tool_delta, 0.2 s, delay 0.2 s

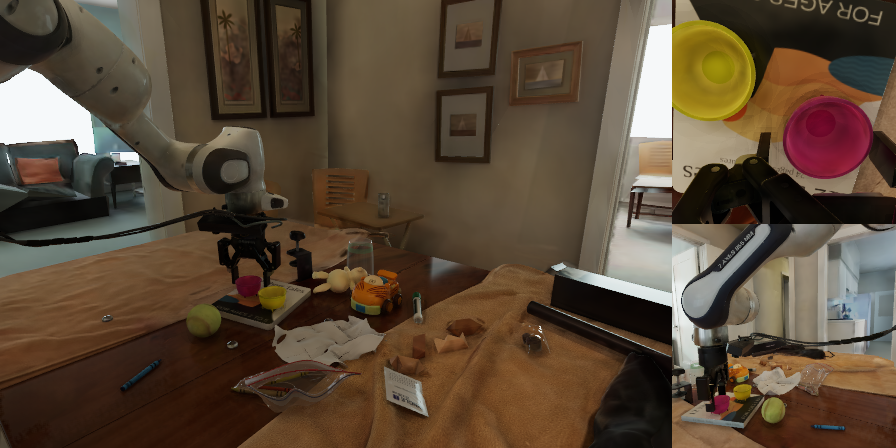R -197 373 855, 0 100 0, -97 0 23, 74. Camera 415, 0 26 96, 100 1 0

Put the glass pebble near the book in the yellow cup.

R499499495500500499501
